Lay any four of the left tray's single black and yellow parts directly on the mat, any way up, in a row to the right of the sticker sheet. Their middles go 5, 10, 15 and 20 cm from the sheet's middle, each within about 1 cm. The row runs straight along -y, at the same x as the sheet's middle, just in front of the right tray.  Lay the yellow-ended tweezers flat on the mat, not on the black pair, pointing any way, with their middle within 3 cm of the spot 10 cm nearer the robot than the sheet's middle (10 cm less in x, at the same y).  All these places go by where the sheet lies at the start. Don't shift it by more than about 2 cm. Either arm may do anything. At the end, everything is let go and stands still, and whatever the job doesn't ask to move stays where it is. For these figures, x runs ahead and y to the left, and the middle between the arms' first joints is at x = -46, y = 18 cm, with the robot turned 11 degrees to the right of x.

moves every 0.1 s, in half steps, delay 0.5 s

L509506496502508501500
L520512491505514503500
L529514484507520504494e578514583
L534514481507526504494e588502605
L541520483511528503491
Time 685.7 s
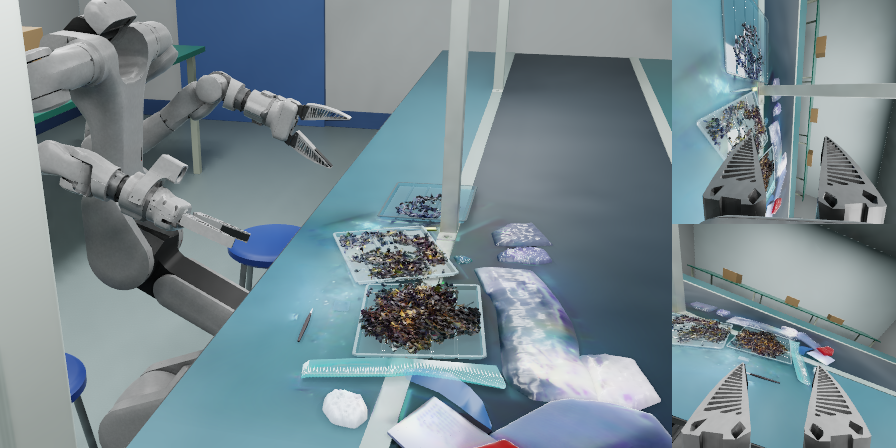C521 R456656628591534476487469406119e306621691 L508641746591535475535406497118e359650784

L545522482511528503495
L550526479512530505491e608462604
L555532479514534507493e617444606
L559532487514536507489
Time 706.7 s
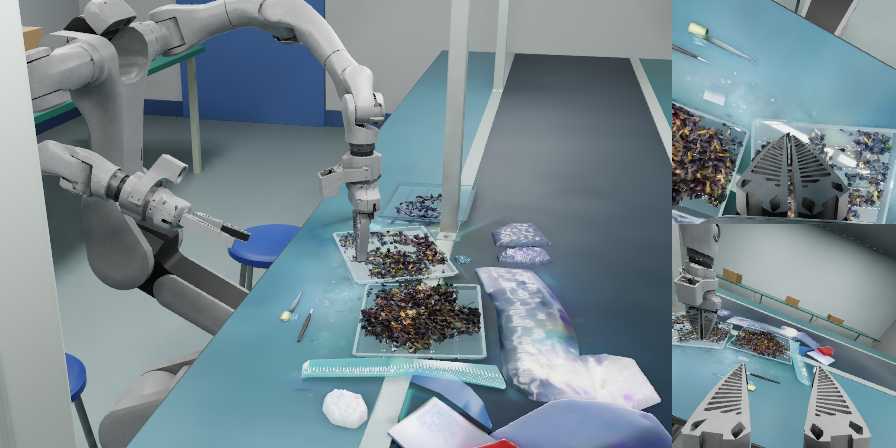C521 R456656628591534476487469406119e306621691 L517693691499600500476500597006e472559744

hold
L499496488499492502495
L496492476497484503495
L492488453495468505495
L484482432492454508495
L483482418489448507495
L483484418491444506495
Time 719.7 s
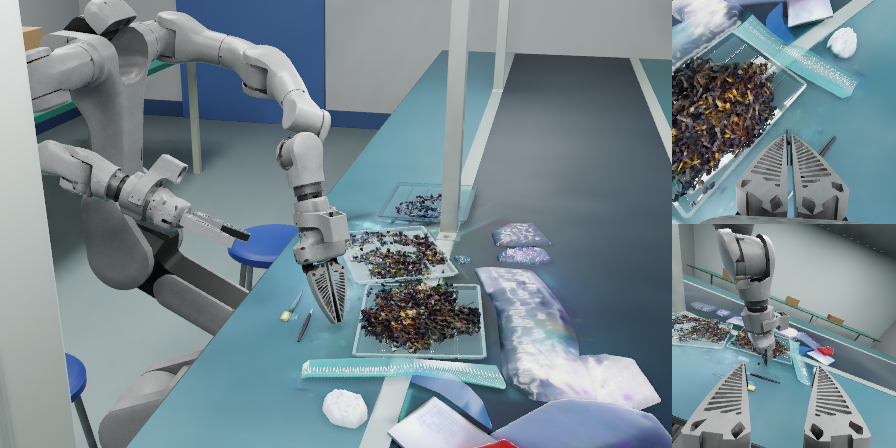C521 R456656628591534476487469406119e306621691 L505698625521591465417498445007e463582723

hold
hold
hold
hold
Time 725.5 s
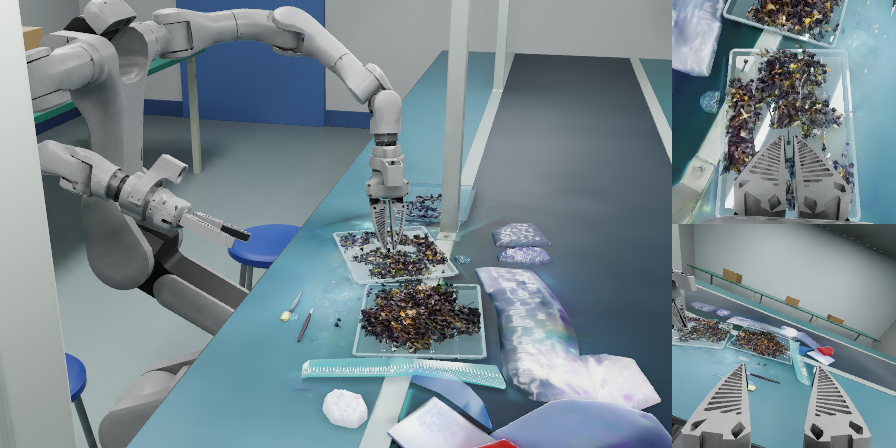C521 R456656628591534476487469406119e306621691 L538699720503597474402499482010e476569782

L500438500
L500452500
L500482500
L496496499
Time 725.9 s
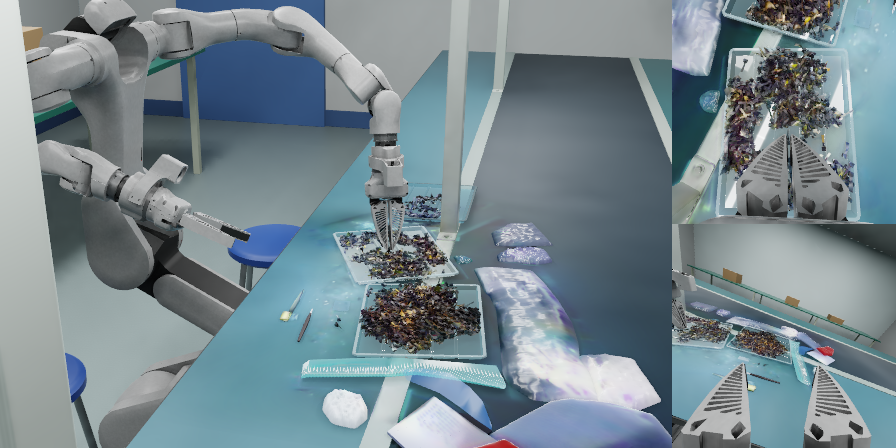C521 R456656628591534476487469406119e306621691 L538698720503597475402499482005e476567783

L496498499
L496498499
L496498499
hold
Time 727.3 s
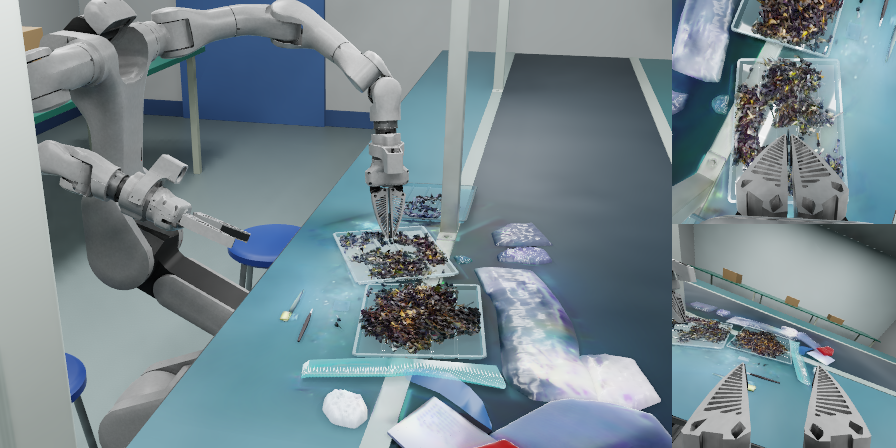C521 R456656628591534476487469406119e306621691 L537691719503597474402498482005e476564783

L458488379493496498495
L458492381493494498495e507528448
L458498381495494497495
L456506381496494499495
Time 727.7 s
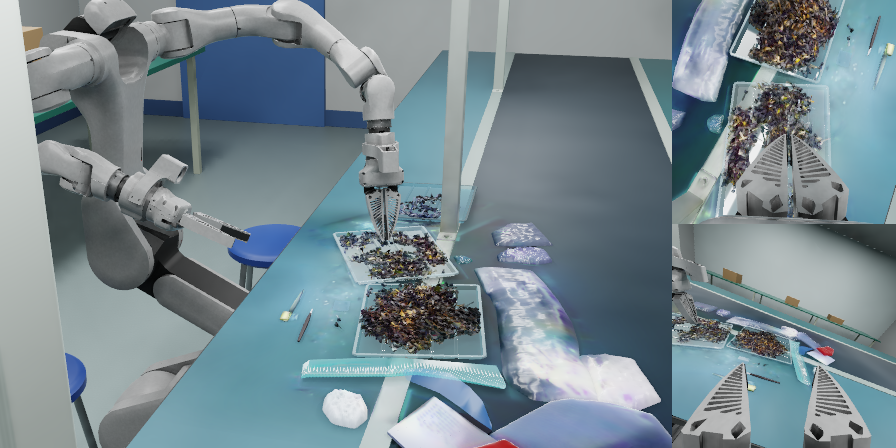C521 R456656628591534476487469406119e306621691 L532686701506595470403499478005e476564778

L455508377494494500495
L457510375491494498495
L455520375491494498495
L454526373491492498495
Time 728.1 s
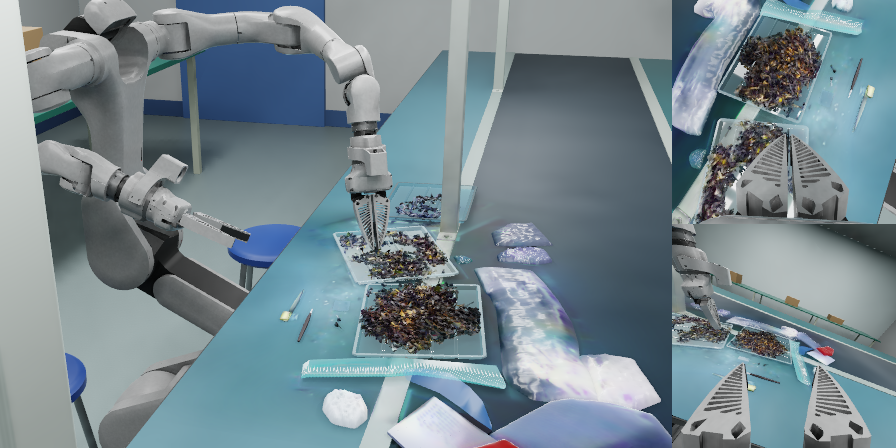C521 R456656628591534476487469406119e306621691 L525682675509593465404500473005e477567767

L456530371491492498495
L454534372491494498495
L455534375491494498495
L456532379492494500495
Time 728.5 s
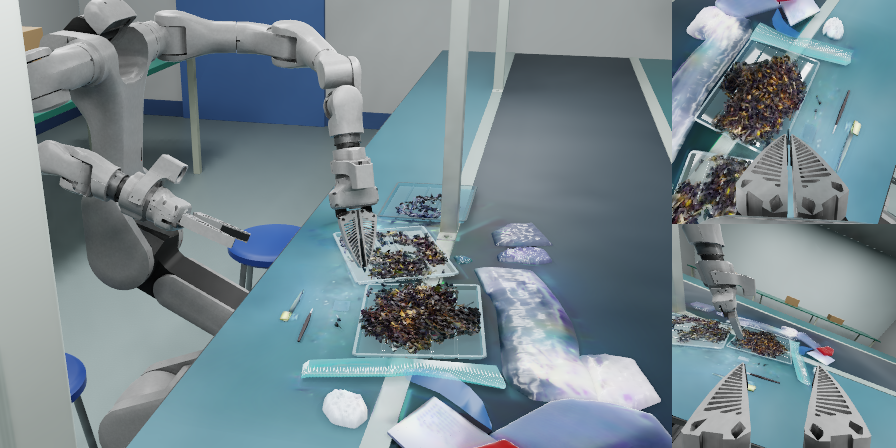C521 R456656628591534476487469406119e306621691 L517683651512591461405499468005e476573752

L468534409494496500495
L477538438495498497495
L490532471
L495526489
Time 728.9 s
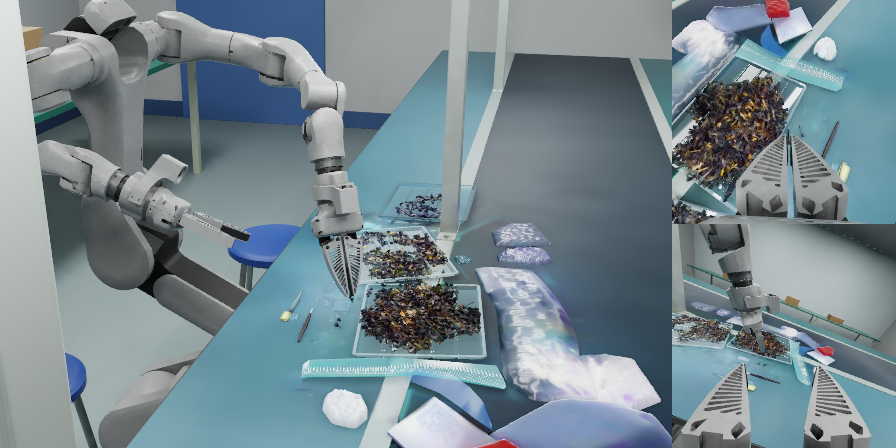C521 R456656628591534476487469406119e306621691 L509689626516588456407498463005e470580735

L504522499
L504520499
L504512499
L502506499
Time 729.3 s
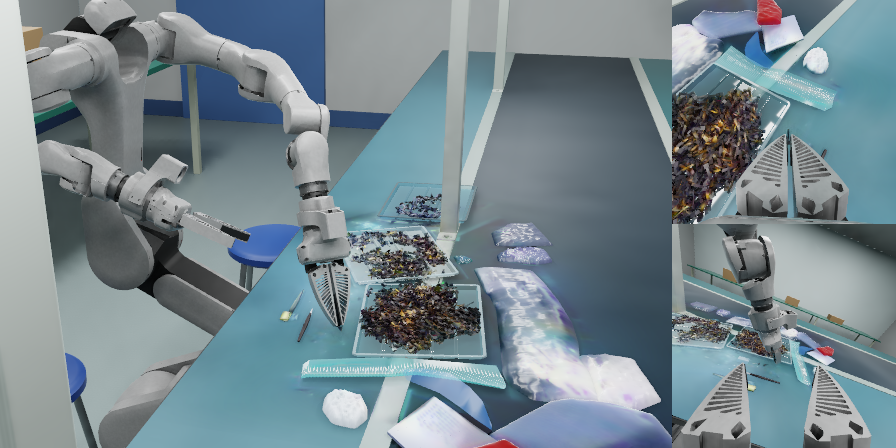C521 R456656628591534476487469406119e306621691 L504695613517587453408497461005e462584722

L504502499499500498514
L504502499499500498511
L506502500501500498509
L506502500
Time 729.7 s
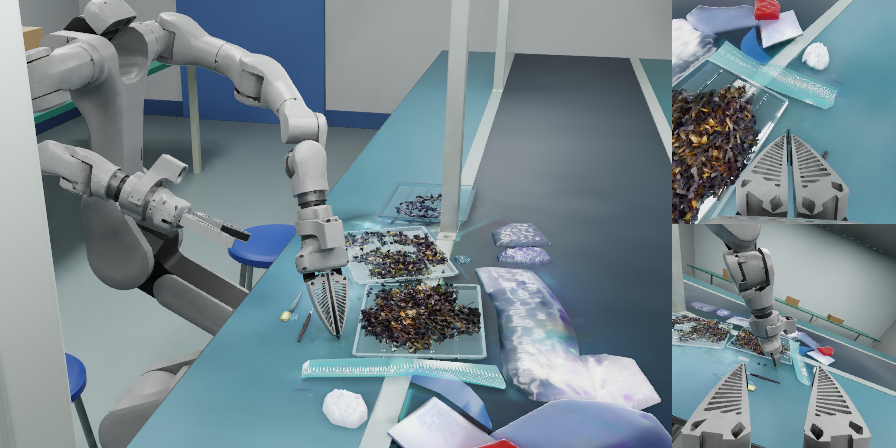C521 R456656628591534476487469406119e306621691 L504698612517587453408497461005e461586721

hold
hold
hold
hold
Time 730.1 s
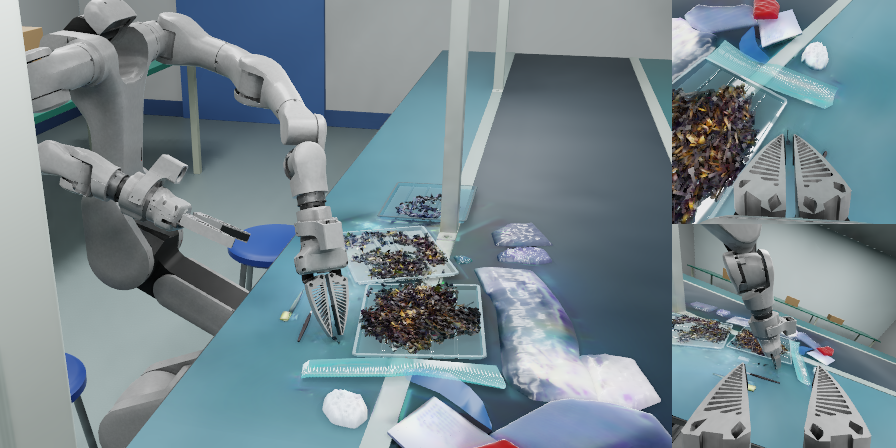C521 R456656628591534476487469406119e306621691 L505698612517587453408498461014e461586720

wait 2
L501482502
L501464502502500501500
L504448532505500503500
L506440556505502503500
L520454592507502502500
L525466609507502502500
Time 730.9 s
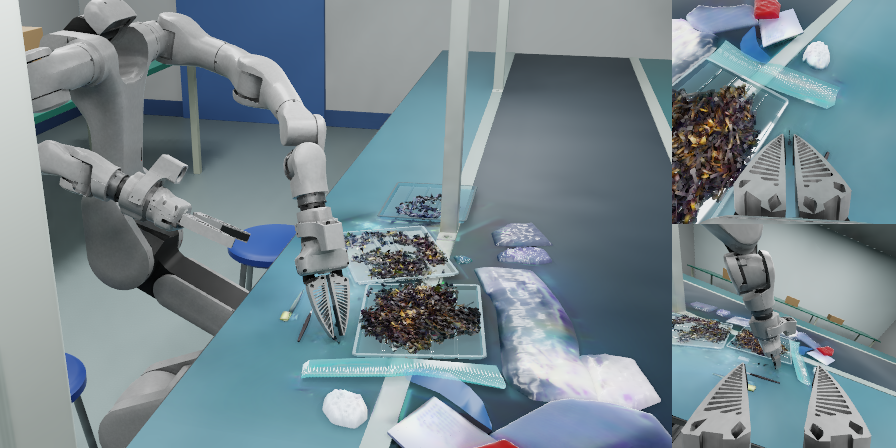C521 R456656628591534476487469406119e306621691 L505698612518587454408499461014e462585721

L526472621507502502500
L527472627507502502500
L528476631509502502500
L526478630509502502500
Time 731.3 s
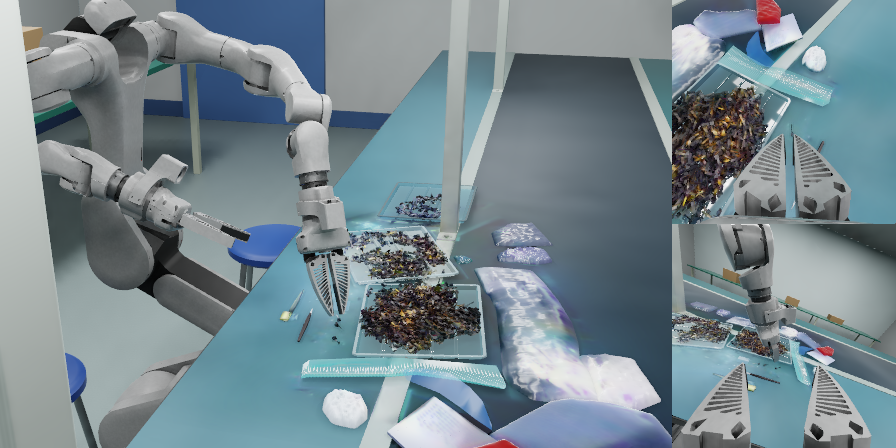C521 R456656628591534476487469406119e306621691 L505688622516589457407498463014e468581731

L521484629507502504500
L522490631507502504500
L527500634509500502500e497464590
L524506632507500502500e491462585
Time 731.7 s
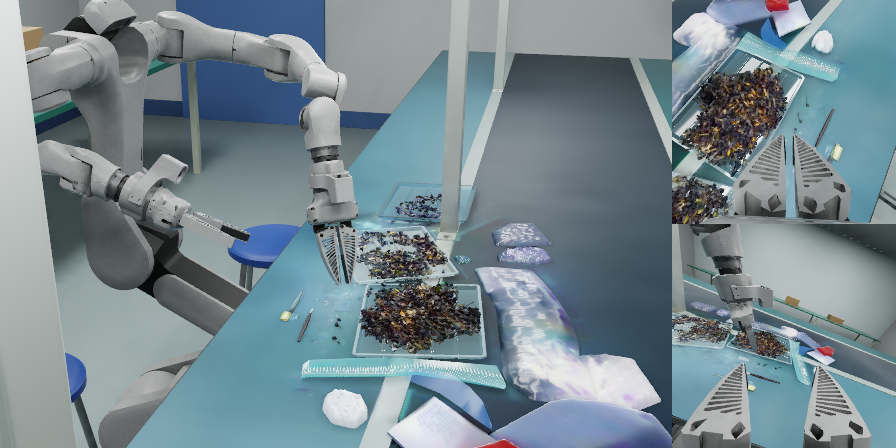C521 R456656628591534476487469406119e306621691 L510683647514591461406499465014e476577752

L530504622504502501500
L530510620506502500500
L524520622506502500500
L521522621506502500500
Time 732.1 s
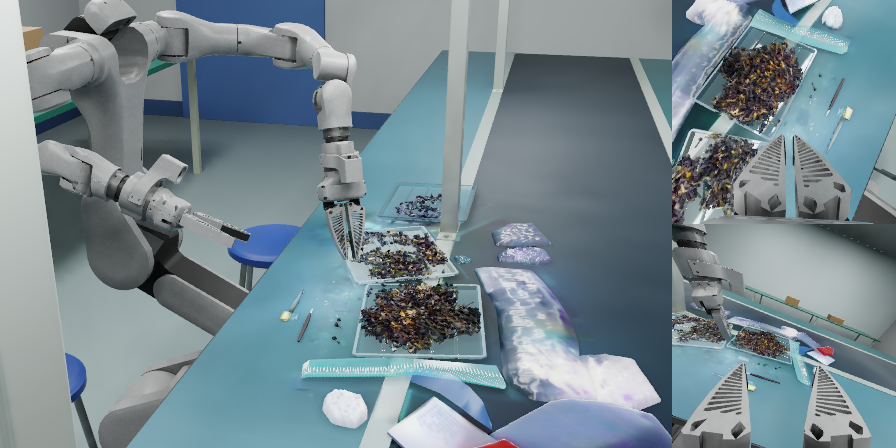C521 R456656628591534476487469406119e306621691 L513683673510594467406498467014e478573770

L519524613505500503500
L519522603503500503500
L513522567
L509522533502500499500
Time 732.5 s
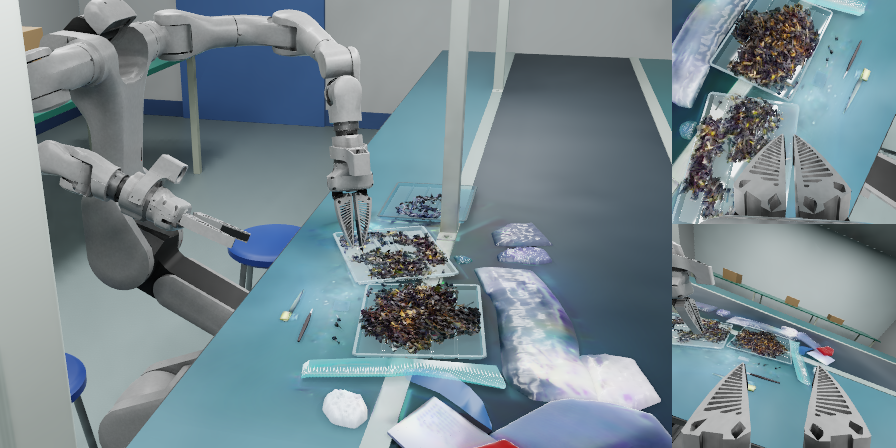C521 R456656628591534476487469406119e306621691 L518686699508596472405499469014e475569785

L503514510e499498498
L499506502
L503496495
L501496496
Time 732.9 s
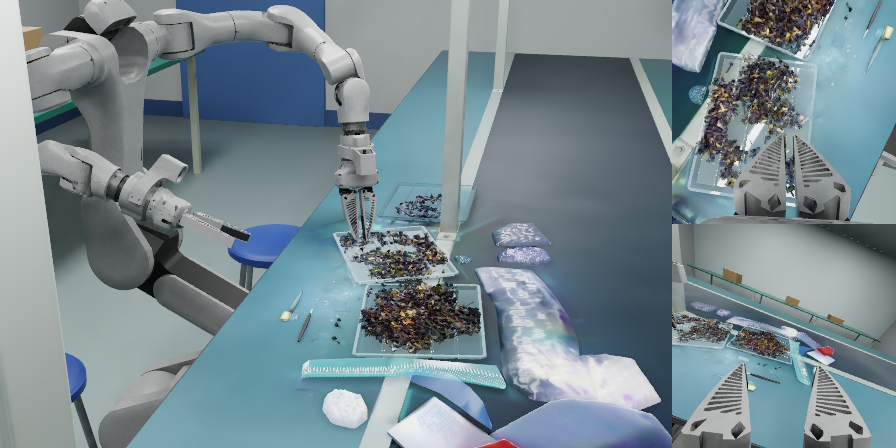C521 R456656628591534476487469406119e306621691 L522692719506597475405498470014e472568795

L499498496
L499498496
hold
hold
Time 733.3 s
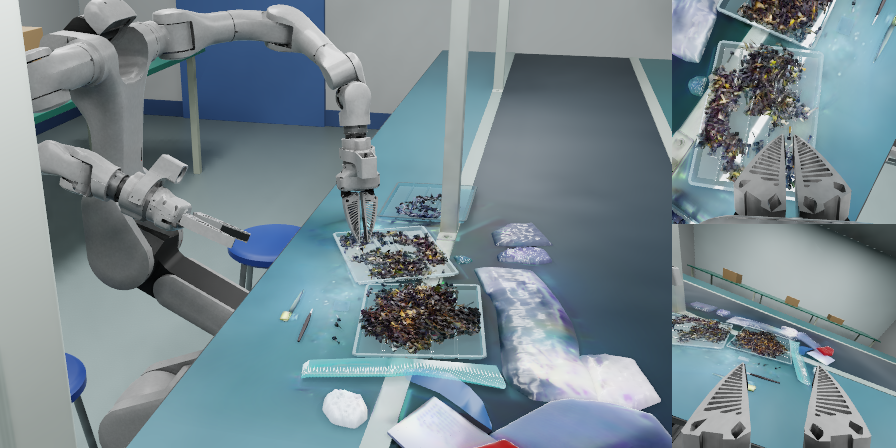C521 R456656628591534476487469406119e306621691 L522694721507597476405499470014e472568796

hold
hold
L498508499498508501500
L495516497498514501500
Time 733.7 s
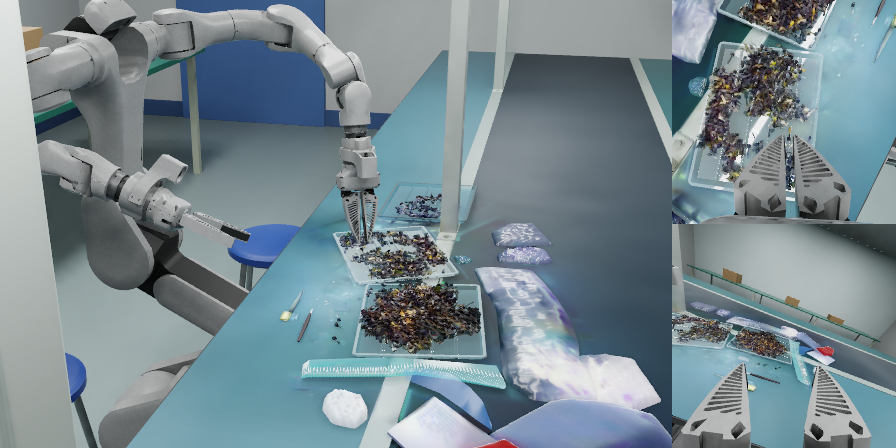C521 R456656628591534476487469406119e306621691 L522694721506597476405499470014e472568796

L498516501500510500500
L500512500
L501512502
L499514504
L499512504
L499512502
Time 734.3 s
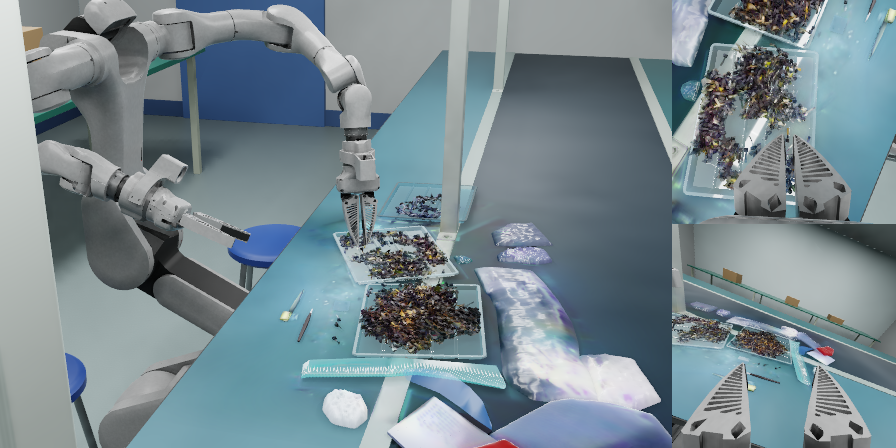C521 R456656628591534476487469406119e306621691 L521696720505597474403498476014e472569795

L501510504
L501510504
L501508504
L501506504
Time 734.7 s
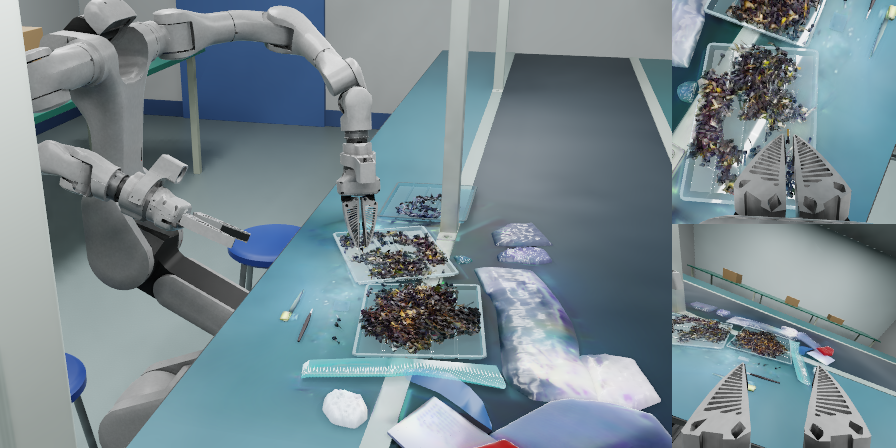C521 R456656628591534476487469406119e306621691 L521698720504597474403498476014e472569795

L501504504
L501504504
L501502504
hold
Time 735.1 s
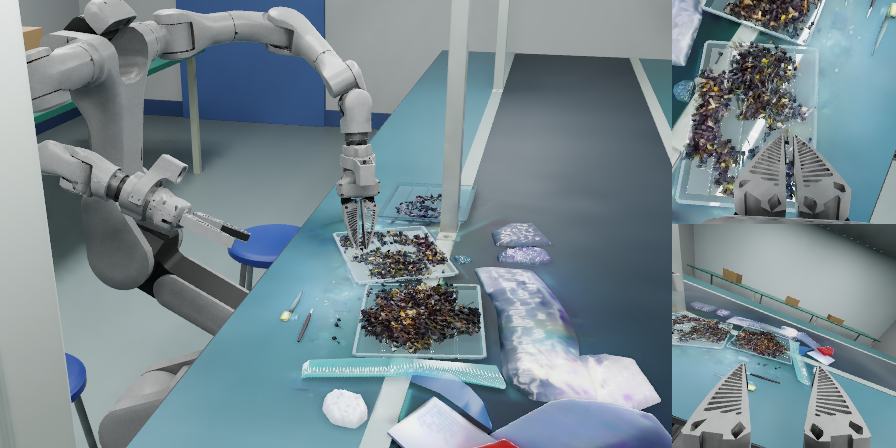C521 R456656628591534476487469406119e306621691 L521699719504597474403498476014e473570795

hold
L500502500
L500504500
hold
hold
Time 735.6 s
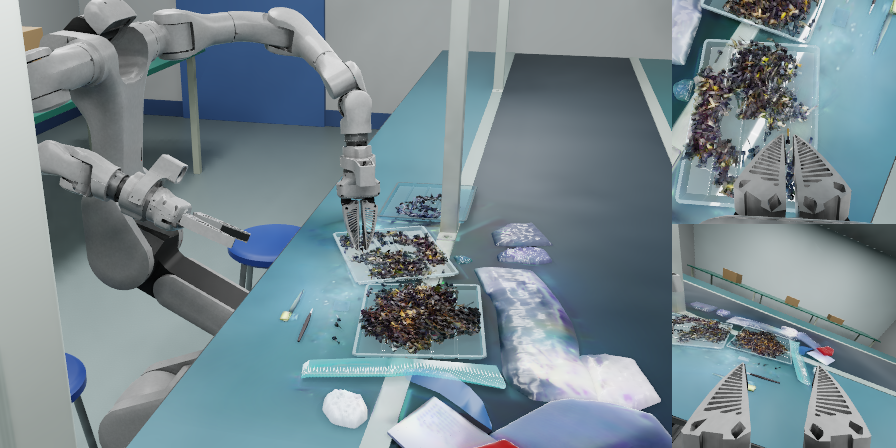C521 R456656628591534476487469406119e306621691 L521699720505597475403498476014e473570795

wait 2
L500500500500502500486
L500498500500502500486
L498498501500500500494
L498500501500500500494
L498470501500500500494
